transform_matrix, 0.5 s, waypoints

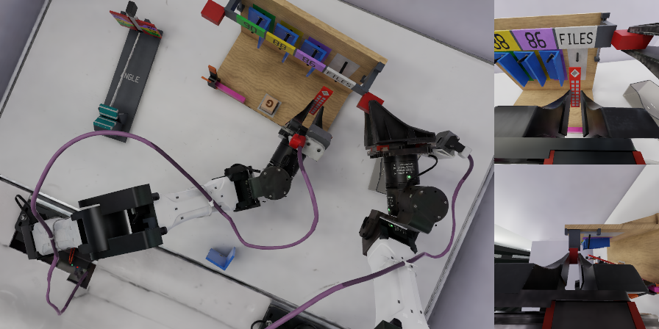R 492 -205 212, 88 47 0, 0 1 -100, 17. L 471 -113 131, 99 -12 5, -12 -99 -4, 21. Camera 288 -41 865, 3 1 -100, 39 -92 0
right matrix: 0.467 -0.003 0.884 0.492 -0.884 0.006 0.467 -0.205 -0.006 -1.000 0.000 0.212; gripper: 0.017
left matrix: -0.054 -0.119 0.991 0.471 -0.031 -0.992 -0.121 -0.113 0.998 -0.037 0.050 0.131; gripper: 0.021

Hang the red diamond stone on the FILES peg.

right matrix: 0.468 -0.001 0.884 0.492 -0.884 0.006 0.468 -0.205 -0.006 -1.000 0.002 0.212; gripper: 0.018
left matrix: -0.072 -0.134 0.988 0.481 0.009 -0.991 -0.133 -0.119 0.997 0.000 0.073 0.145; gripper: 0.000
